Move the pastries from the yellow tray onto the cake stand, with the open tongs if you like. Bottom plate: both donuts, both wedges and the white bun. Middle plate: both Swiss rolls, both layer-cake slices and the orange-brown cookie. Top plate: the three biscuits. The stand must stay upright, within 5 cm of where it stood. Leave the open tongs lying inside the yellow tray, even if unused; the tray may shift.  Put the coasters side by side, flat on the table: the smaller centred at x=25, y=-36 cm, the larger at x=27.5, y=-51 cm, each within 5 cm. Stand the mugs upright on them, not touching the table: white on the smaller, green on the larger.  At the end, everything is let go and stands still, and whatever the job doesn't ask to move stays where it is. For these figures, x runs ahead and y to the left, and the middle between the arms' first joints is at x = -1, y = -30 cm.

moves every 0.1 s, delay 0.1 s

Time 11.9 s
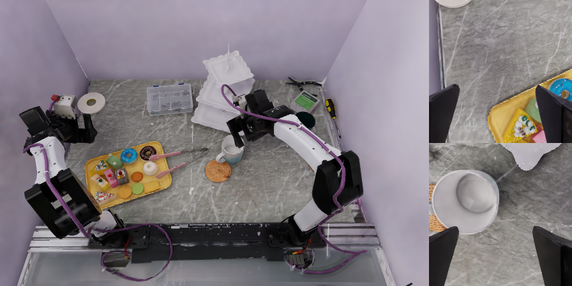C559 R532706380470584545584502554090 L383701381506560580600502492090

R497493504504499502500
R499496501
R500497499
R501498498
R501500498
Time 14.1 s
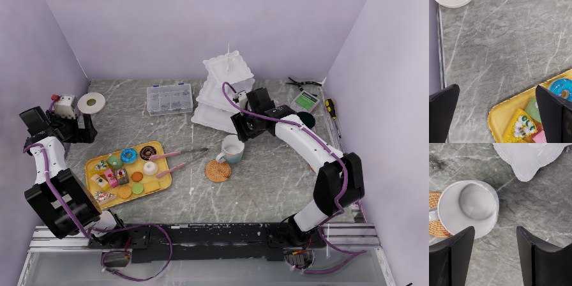C559 R530704382467581548583501555050 L383701381506560580600502492090

R490519516501500501486
R490523516502500501495
R492527513
R494529509
R495527506
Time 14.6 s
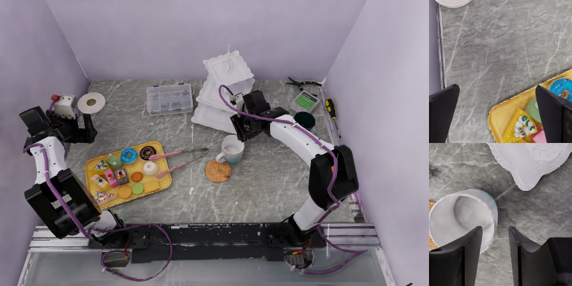C559 R529711385467582548583501555034 L383701381506560580600502492090

R496524504501500500500
R496516504
R496509505
R496505505
R496504505
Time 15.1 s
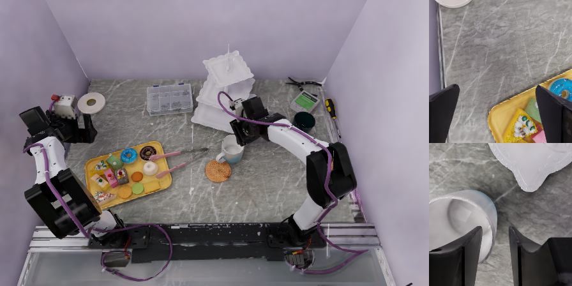C559 R529718385467582548583501555034 L383701381506560580600502492090

R496505503
R497505503
R498505502
R499503502
hold
